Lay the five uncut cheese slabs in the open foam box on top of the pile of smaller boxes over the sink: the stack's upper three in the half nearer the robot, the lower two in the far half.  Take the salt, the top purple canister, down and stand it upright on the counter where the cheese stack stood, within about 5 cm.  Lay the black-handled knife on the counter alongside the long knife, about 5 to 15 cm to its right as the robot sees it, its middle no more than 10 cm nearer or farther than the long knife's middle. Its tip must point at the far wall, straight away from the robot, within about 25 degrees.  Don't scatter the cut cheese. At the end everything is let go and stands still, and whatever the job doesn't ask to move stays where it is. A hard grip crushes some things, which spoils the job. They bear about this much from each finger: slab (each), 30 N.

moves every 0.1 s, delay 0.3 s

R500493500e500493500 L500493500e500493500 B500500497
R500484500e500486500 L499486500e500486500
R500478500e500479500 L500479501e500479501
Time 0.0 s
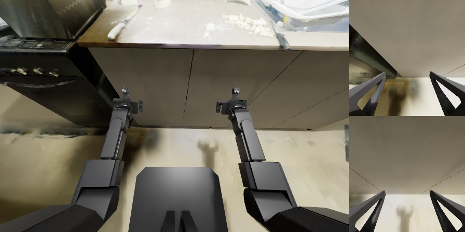C560 R571633347512553584599487495099e574610230 L433634351492552585599514501099e425610234

R500473500e500474500 L500474500e500474501
R500468500e500469500 L500470500e500469500
R500464500e500466500 L499466500e500465500
R500461500e500462500 L500461501e500462501
R500457501e500458500 L500459501e500458500
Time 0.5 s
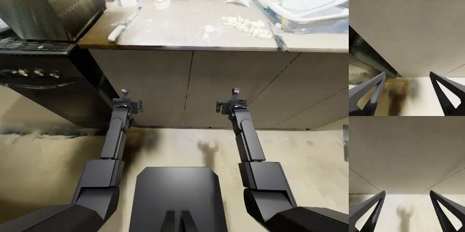C560 R571633347512553584599487495099e574610230 L433634351492553585599514501099e425610234

R500456502e500454500 L500459501e500454500
R500457501e499450500 L499459501e500450500
R500456502e497447499 L499459502e501446500
R500455502e496443499 L499459502e503442500
R500455502e495439499 L500458502e504439500
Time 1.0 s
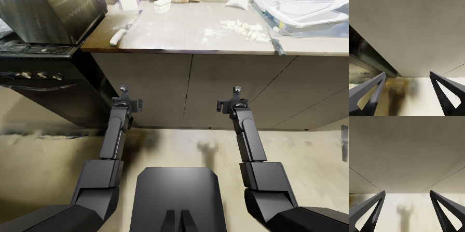C560 R571630347512555583599487495099e574610230 L433630351492553584599513501099e425610234

R500454503e495435499 L499457503e505435500
R500461503e493439499 L499463503e506438500
R500467504e492442499 L499470503e507442499
R500466503e491438498 L500470502e508438498
R500470502e491441498 L500473502e508441499
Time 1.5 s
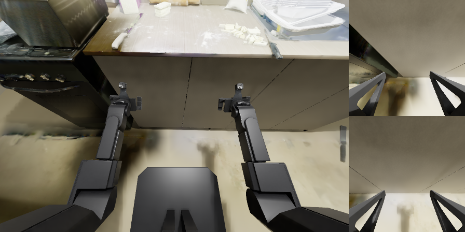C560 R571626346512555583599487495099e576609230 L433626351492554584599513501099e424609234

R500465503e491437498 L500468502e508437498
R500469502e491440498 L500471502e508440498
R500464503e491436498 L500467502e508436498
R500468503e491439498 L500471502e508439498
R500470503e491442498 L500473503e508442498
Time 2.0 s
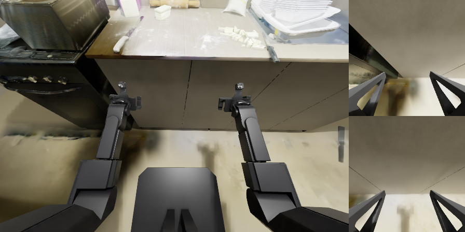C560 R571626347512554583599487495099e576609230 L433625351492553584599513501099e423609234

R500466503e491438498 L499470502e508438498
R500469502e491441498 L499473501e508441498
R500465503e491437498 L499469502e508437498
R500469502e491440498 L499472502e508440498
R500464503e491436498 L500468502e508436498
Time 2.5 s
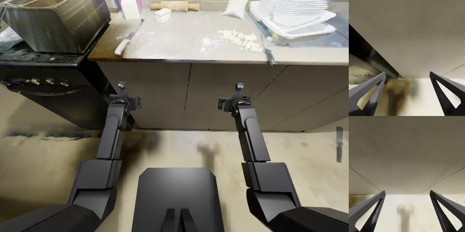C560 R571626347512554583599487495099e576609230 L433625351492553585599513501099e423609234

R500468503e491439498 L499471502e508439498
R500470503e491442498 L499474502e508442498
R500466503e491438498 L499470502e508438498
R500469502e491441498 L499473501e508441498
R500465503e491437498 L499469502e508437498
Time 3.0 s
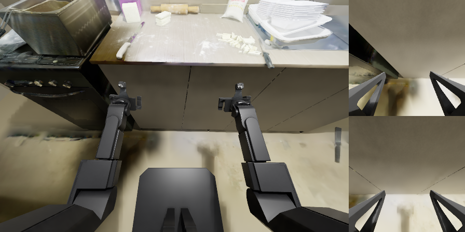C560 R571626347512554583599487495099e576609230 L433625351492553584599513501099e423609234

R500469502e491440498 L499472502e508440498
R500465503e491436498 L499468502e508436498
R500468503e491439498 L499471502e508439498
R500471503e491442498 L499474502e508442498
R500467503e491438498 L499470502e508438498
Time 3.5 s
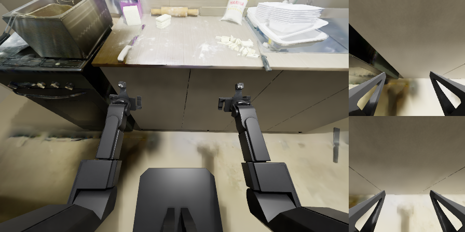C560 R571626347512554583599487495099e576609230 L433625351492553584599513501099e423609234

R500469502e491441498 L499473501e508441499
R500465502e491437498 L499469502e508437498
R500469502e491440498 L499472502e508440498
R500465503e491436498 L499468502e508436498
R500468502e491439498 L499471502e508439498
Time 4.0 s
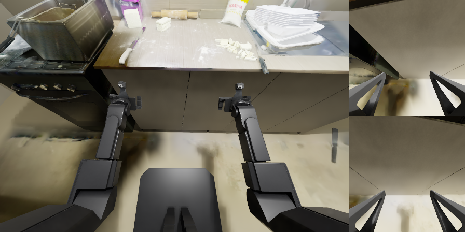C560 R571626347512554583599487495099e576609230 L433625351492553585599513501099e423609234

R500470503e491442498 L499474502e508442498
R500466503e491438498 L499470502e508438498
R500470502e491441498 L499474501e508441498
R500466502e491437498 L499469502e508437498
R500469502e491440498 L499472502e508440498
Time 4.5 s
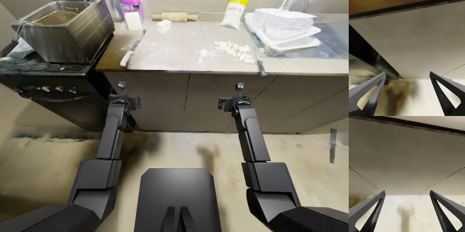C560 R571626347512554583599487495099e576609230 L433625351492553585599513501099e423609234

R500465503e491436498 L499468502e508436498
R500468502e491439498 L499471502e508439498
R500470503e491442498 L499474502e508442498
R500467503e491438498 L499470502e508438498
R500470502e491441498 L499473501e508441498
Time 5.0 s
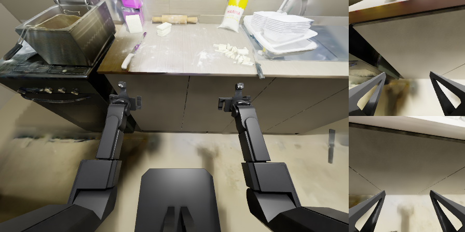C560 R571626347512554583599487495099e576609230 L433625351492553584599513501099e423609234

R500468502e491440498 L499471502e508439499
R500471502e491443498 L499475502e508442498
R500474502e491446498 L499477502e508445498
R500477502e491449498 L499481501e508448498
R501480501e492452498 L499482501e508451498
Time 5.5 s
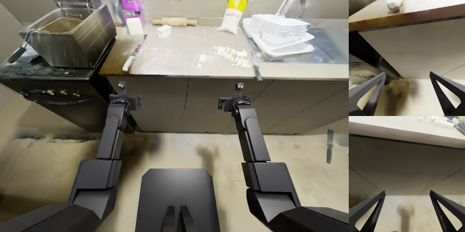C560 R571625347512554583599487495099e576609230 L433625351492553585599513501099e423609234

R501482500e492454498 L499483500e508454499
R500482500e492457498 L499484500e507457499
R500483500e492460498 L500483500e507460499
R499484500e493463498 L501484500e507463499
R500484500e494466498 L501483500e507466499
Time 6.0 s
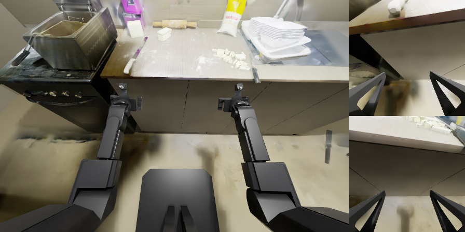C560 R572627347511553584599487495099e576609230 L433628351492552585599514500099e424609234

R500483500e495468499 L501484500e506469499
R500483500e496471499 L499483500e504471499
R500483500e497474499 L499483500e503474499
R501484499e498477499 L500483500e503477499
R500484500e499479499 L501484500e502479499
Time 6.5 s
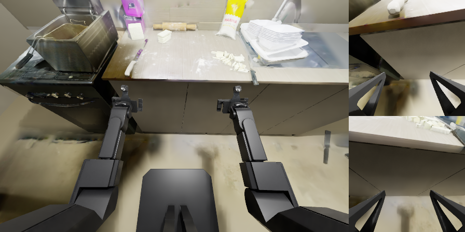C560 R571631348511553584599487495099e574610230 L433631352492553585599514500099e425610234

R499485500e499482500 L501484500e501482500
R499488500e499485499 L500487500e500485500
R499490500e499488500 L500490500e500488500
R499493500 L500492500
R499496500 L500495500
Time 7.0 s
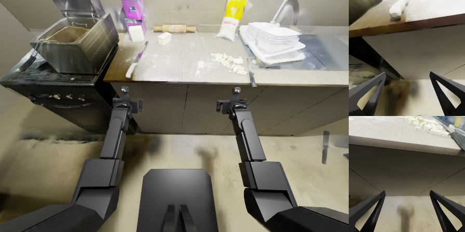C560 R572632348512553584599487495099e574610230 L433633352492553585599514501099e425610234

L500497501
hold
hold
R498487498503499501500 L509493501499499499500
R498475497506499503500 L518486501498497498500
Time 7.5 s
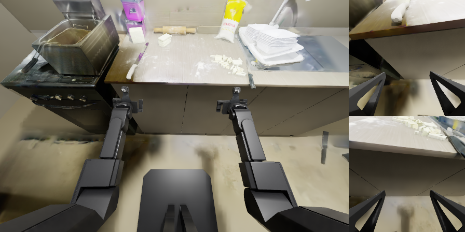C560 R572632348512553584599487495099e574610230 L433633352492553585599514501099e426610234

R497456494512498505500 L536471503499496496486
R496442494515497506500 L548460506498496495486
R497437492516498505500 L556452509499497494482
R498436493517498505500 L556451509500496494489
R498449493513498505500 L554453507499495494484
R499462494509498503500 L556456506497495494490e531492533
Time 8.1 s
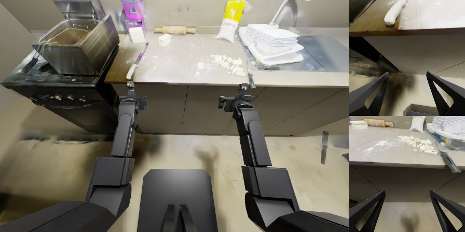C560 R569618346506542591600494496099e574610226 L444626350486562577599510509082e436611238

R500479496505499501500 L553457506498496494485e524489536
R501490497 L549458508499498497491
R502497498 L538469505499498497491
R501497498 L534477505500500497500e511490523
R501497498 L514490502e496494515
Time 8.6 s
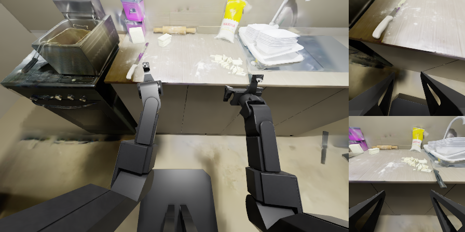C560 R568600344502527596600500498099e574610224 L467607351483570569598503522055e453609251

R501497498 L503496504501502503500
R502497498 L495501502
R502496499 L496501502
R501497500 L496501502
L497501502
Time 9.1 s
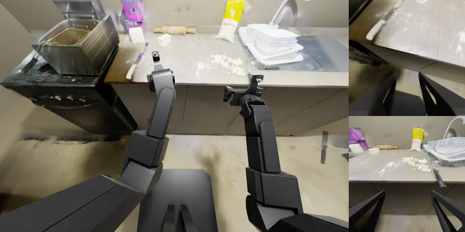C560 R568600344502527596600500498099e574610224 L478599351485572568597498523048e460606259

L498500501
hold
hold
hold
hold
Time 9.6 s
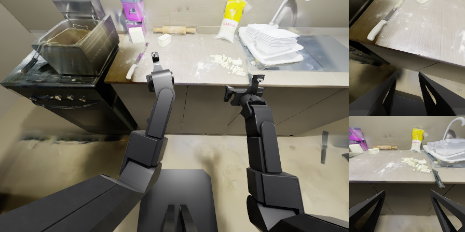C560 R568600344502526596600500498099e575610224 L477600351484572568597500523048e459606259

B503496496
B505492491
B507487487
B509484485
B510482483
B511482483
B511482483
B511482484
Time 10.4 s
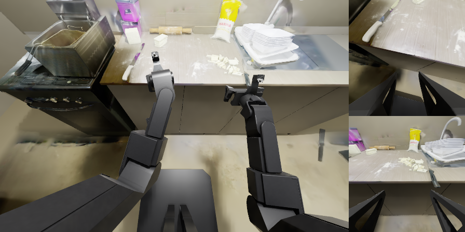C560 R568600344502526596600500498099e574610224 L477600351484572568597500523048e458606259

B510482484
B510482484
B510482484
B510482483
B510482483
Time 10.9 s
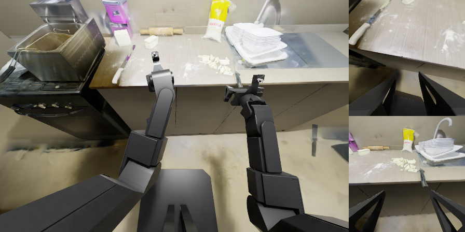C560 R568600344502526596600500498099e574610224 L477600351484572568597500523048e458606259

B510482483
B511483483
B511483483
B511483484
B510482484
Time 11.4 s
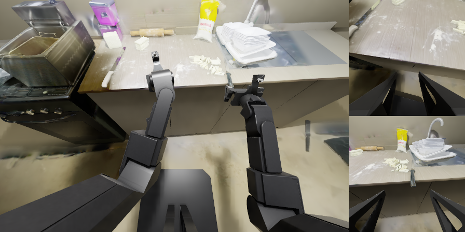C560 R568600344502526596600500498099e574610224 L477600351484572568597500523048e458606259

B510482484
B510482484
B510482483
B511482483
B511482483
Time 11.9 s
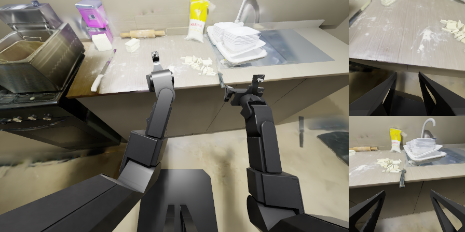C560 R568600344502526596600500498099e574610224 L477600351484572568597500523048e458606259

B511482483
B511482484
B510483484
B510483484
B510483484
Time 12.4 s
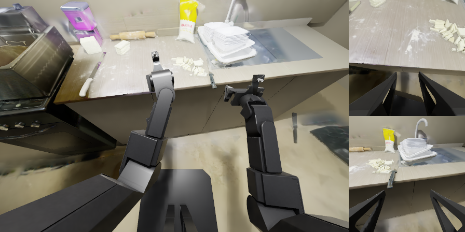C560 R568600344502526596600500498099e574610224 L477600351484572568597500523048e458606259

B510482483
B511482483
B511482483
B511482483
B511482484
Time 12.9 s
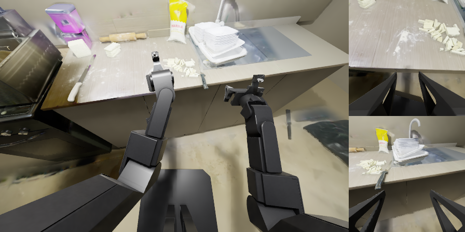C560 R568600344502526596600500498099e574610224 L477600351484572568597500523048e458606259

B510482484
B510483484
B510483483
B511483483
B511483483
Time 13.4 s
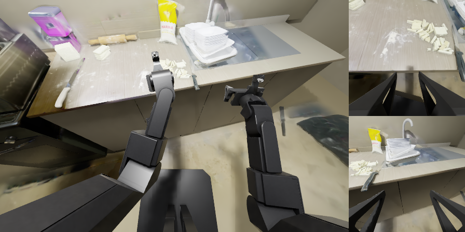C560 R568600344502526596600500498099e574610224 L477600351484572568597500523048e458606259

B511482484
B511482484
B511482484
B511482483
B511482483
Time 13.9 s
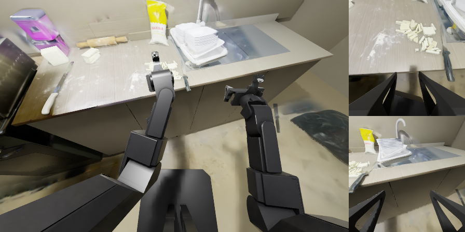C560 R568600344502526596600500498099e574610224 L477600351484572568597500523048e458606259

B510483483
B510483483
B510483483
B511483484
B511482484
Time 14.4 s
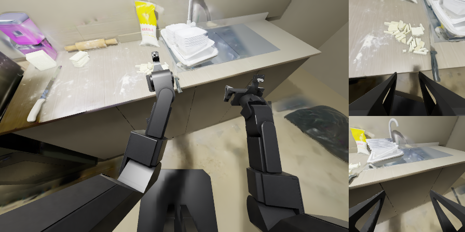C560 R568600344502526596600500498099e574610224 L477600351484572568597500523048e458606259

B511482484
B511482484
B511482483
B511483483
B508487488
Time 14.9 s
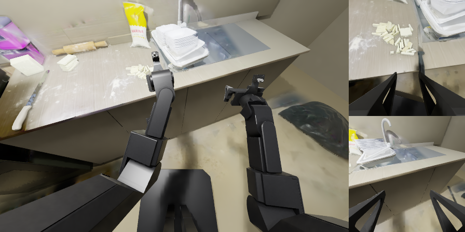C560 R568600344502526596600500498099e574610224 L477600351484572568597500523048e458606259

B506491493
B503495497
hold
hold
hold
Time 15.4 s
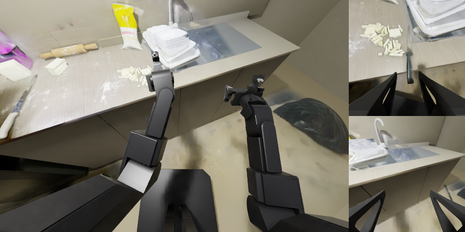C560 R568600344502526596600500498099e574610224 L477600351484572568597500523048e458606259

hold
L499512509498500499500
L498523517496499499500
L495532520493498499500
L495533520493499498500e484492519
L496528513495499500500e481493515
L490522510499500505500
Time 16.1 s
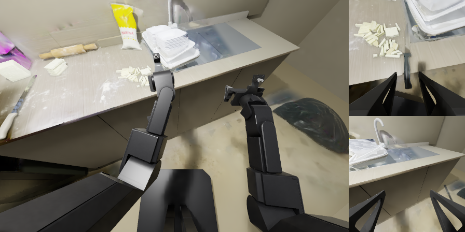C560 R568600344502526596600500498099e574610224 L478605356485573566597500523048e458606261

L496522505
L498522502
L498515500e489498503
L498507498e489498504
L497505498498502502495
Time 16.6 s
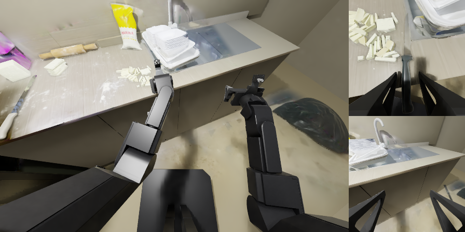C560 R568600344502526596600500498099e574610224 L477616362485575564597499523048e454604266

L498504499499501501495
L498504499499500501492
L499504498498500501492
L499503498498500501492
L500503499499501501492
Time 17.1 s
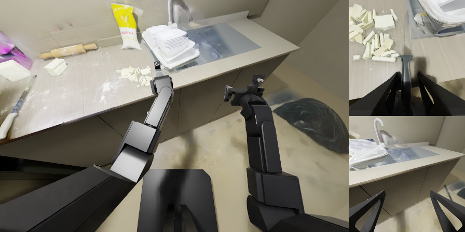C560 R568599344502526596600500498099e574610224 L477618362485576564597499524042e452603267

L500503499499501500492
L500503498499500500492
L500502498499500500492
L500502498499500500495
L500502498499500500495
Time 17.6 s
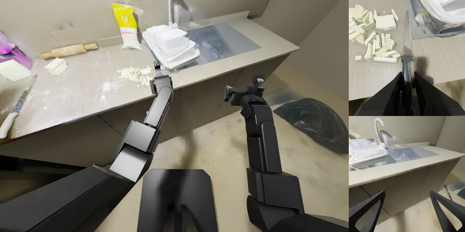C560 R568600344502526596600500498099e574610224 L476618362485576564597500524028e451603267

L500502498499500500506
L500502498
L500502498
L499502498
L499502498
L499502498
L500502498
L499502498
L500502498
L499502498
L499502498
L499502498
L499502498
L498489495
L497476492
L489463492
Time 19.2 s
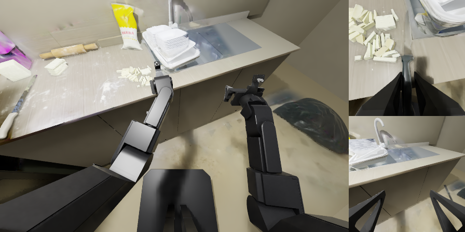C560 R568599344502526596600500498099e574610224 L476618362485576563597500524028e451603267

L483452493506500500500e477496505
L463451492508500500500e463497499
L448457488508500500500
L436466484508498499500
L432471483507497499500
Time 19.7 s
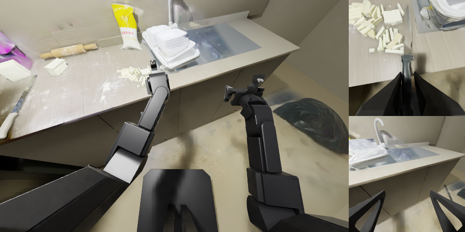C560 R568599344502526596600500498099e574610224 L471612355485581557597502523028e444603265

L428474485507497500500
L427475488508497501500
L425478487507496502500e457491470
L426480486506496501500e459489469
L426480486507495500500
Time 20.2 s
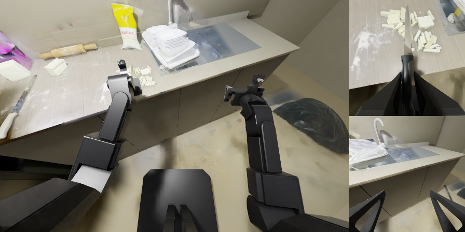C560 R568599344502526596600500498099e574610224 L441607345486580558597500523028e420603254

L424480486506496502500
L425481486505496502500
L424483486505496502500
L423486486505495502500e464472470
L422488484504495502500e466470471
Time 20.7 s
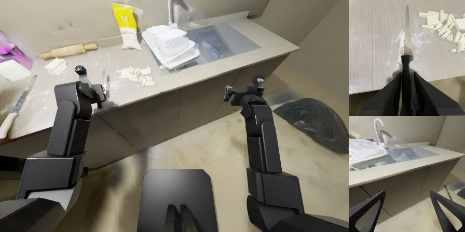C560 R568599344502526596600500498099e574610224 L405605336485580559597499526028e398596237

L422487484503496503500
L422487485503495502500
L427492488503495502500
L428496490503495502500
L437504495503496501500
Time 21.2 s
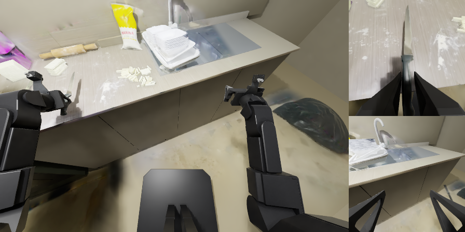C560 R568599344502526596600500498099e574610224 L370605327483579559596499528028e382583223

L441508499502496501500
L451512503502497500500
L456510508503497500500
L473509509503499500500
L485508508503499500500
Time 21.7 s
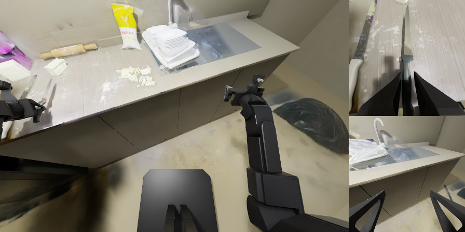C560 R568599344502526596600500498099e574610224 L340611322480579558595501531028e374574220

L495507508503500501500
L499505510504500501500
L502503509
L504501507
L505501506501500500519
